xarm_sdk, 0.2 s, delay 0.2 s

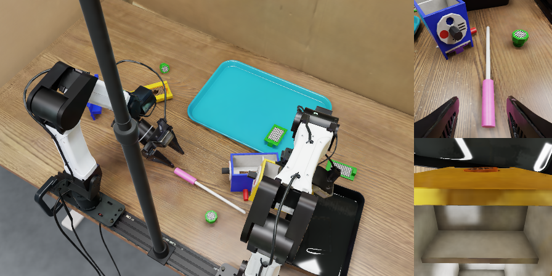R 238 -201 163, -9 16 -98, -96 -26 5, 70. L 213 106 80, 0 -88 -48, -100 3 -5, 46. Camera -259 -285 1067, 48 29 -83, 51 -86 -1
right.set_servo_cartesian([238.4, -201.4, 162.9, 177.3, 10.1, -75.3])
right.set_gripper_position(667)
left.set_servo_cartesian([213.3, 106.0, 79.7, -173.7, -61.0, -97.0])
left.set_gripper_position(432)

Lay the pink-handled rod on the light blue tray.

right.set_servo_cartesian([238.6, -201.4, 163.1, 177.4, 10.1, -75.3])
right.set_gripper_position(271)
left.set_servo_cartesian([218.9, 122.4, 50.3, -176.5, -59.1, -97.9])
left.set_gripper_position(493)
